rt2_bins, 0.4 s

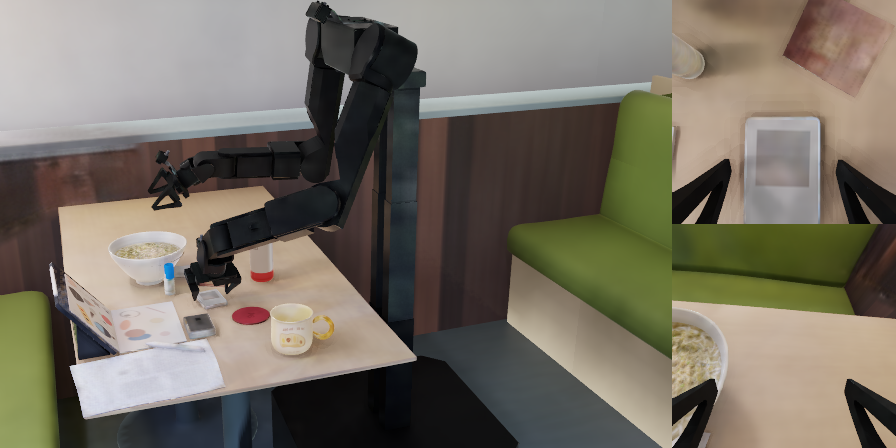R 613 -270 177, 85 -9 -52, -1 -99 16, 99. L 521 67 22, 6 -43 -90, -99 -15 1, 82. Base. Camera 794 1914 879, -29 -89 -34, -95 31 0

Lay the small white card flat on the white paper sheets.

0 128 128 128 128 128 128 2 128 128 124 128 129 128 46 128 128 128
